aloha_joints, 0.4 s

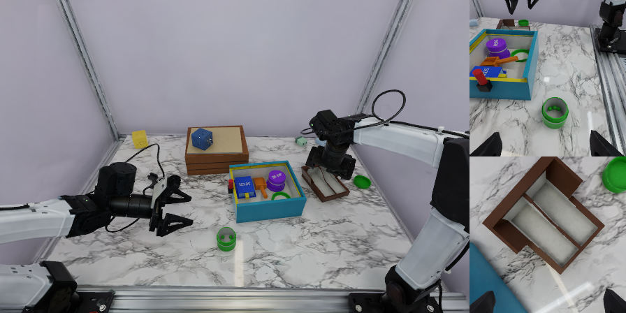R joints 21 98 78 -54 19 49, 365 -318 139, 36 -21 -91, -50 -86 0, 89. L joints -38 64 25 13 39 16, 186 120 161, 17 -92 -35, -98 -19 3, 77. Camera -180 1 658, 76 -1 -64, 0 -100 1
[-0.658, 1.123, 0.437, 0.218, 0.676, 0.271, 0.81, 0.373, 1.707, 1.361, -0.948, 0.330, 0.851, 0.94]

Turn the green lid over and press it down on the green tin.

[-0.658, 1.123, 0.437, 0.218, 0.676, 0.271, 0.81, 0.190, 1.642, 1.268, -0.873, 0.215, 0.605, 0.94]
